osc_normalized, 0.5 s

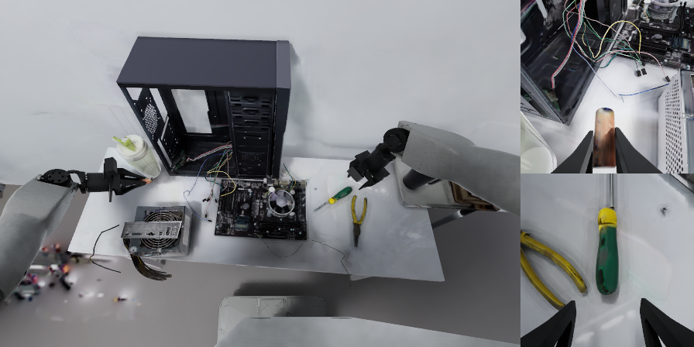R 522 -262 84, -19 29 -94, 84 54 0, 52. L 502 435 125, 26 -84 -48, -96 -29 -1, 17. Base. Head 0 64. Camera 160 62 864, 45 0 -89, 0 -100 0

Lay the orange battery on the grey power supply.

[0.000, 0.000, 0.000, 0.000, 0.000, 0.000, -0.14, -0.377, -0.132, 0.085, -0.001, 0.005, -0.008, 0.99, 0.000, 0.000, 0.000, 0.000, 0.000]
